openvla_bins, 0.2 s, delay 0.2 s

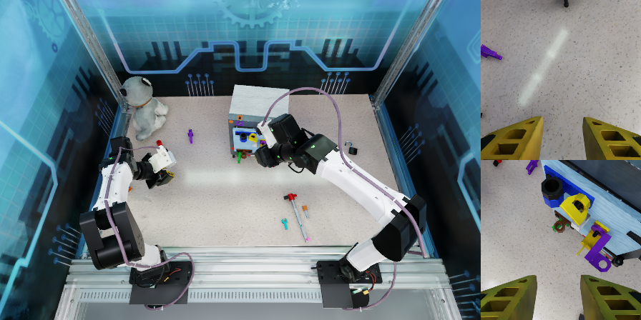R 77 -24 879, -39 -2 92, 81 -48 34, 32. L -248 38 974, 53 2 85, 48 81 -33, 31. Camera 984, -1 -51 -86

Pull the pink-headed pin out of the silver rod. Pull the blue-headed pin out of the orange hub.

140 145 130 112 138 129 85 120 129 130 121 113 138 82
